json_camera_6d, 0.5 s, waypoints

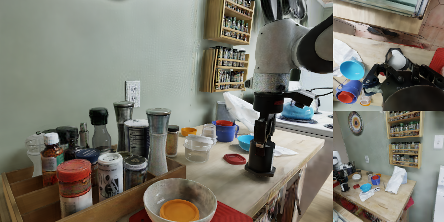R 281 112 581, -1 98 19, -62 14 -77, 69. Camera 292, 3 -98 -19
{"arm": {"position": [0.281, 0.112, 0.581], "rotation": [0.782, 0.122, -0.611, -0.623, 0.143, -0.769], "gripper": 0.069}}

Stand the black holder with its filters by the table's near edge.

{"arm": {"position": [0.274, 0.129, 0.580], "rotation": [0.777, 0.130, -0.616, -0.629, 0.120, -0.768], "gripper": 0.029}}
